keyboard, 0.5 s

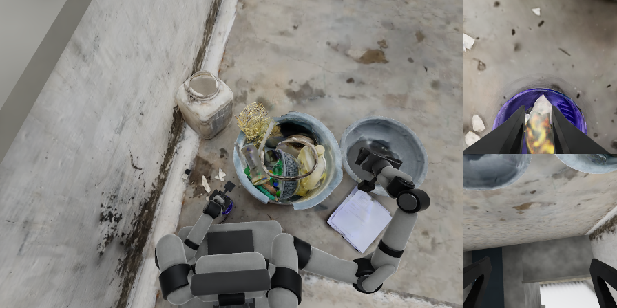R 511 881 337, 18 64 75, -93 -13 34, 89. L -37 1336 266, 30 91 29, 77 -5 -64, 24. Camera 1404, -1 93 36, 100 1 0

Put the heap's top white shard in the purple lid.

L> d2 f17 s1 x3
